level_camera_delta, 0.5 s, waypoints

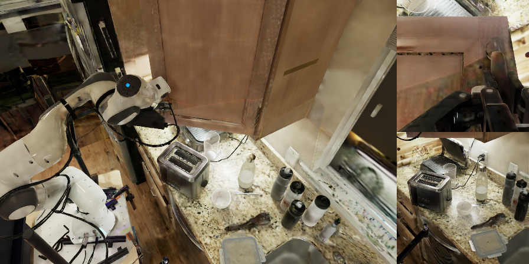R -158 737 806, 13 80 58, -98 0 21, 16. Camera 1340, 0 74 67, 100 0 0

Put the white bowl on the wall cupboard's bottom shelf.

R499498502500500500524
